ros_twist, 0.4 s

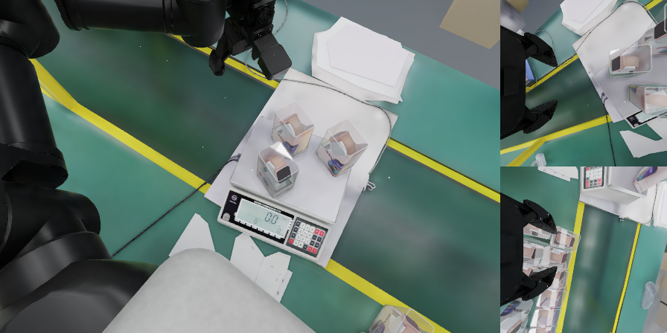R 362 -298 170, 43 9 -90, 47 -87 14, 83. L 430 447 273, 1 21 -98, -99 11 1, 84. Camera 154 34 884, 22 29 -93, 80 -61 0

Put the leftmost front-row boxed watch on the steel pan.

right_twist: {linear: {x: -0.199, y: 0.041, z: -0.017}, angular: {x: 0.17, y: 0.26, z: -0.39}}
right_gripper: {position: 0.083}
left_twist: {linear: {x: 0.000, y: 0.000, z: 0.000}, angular: {x: 0.00, y: 0.00, z: 0.00}}
left_gripper: {position: 0.083}
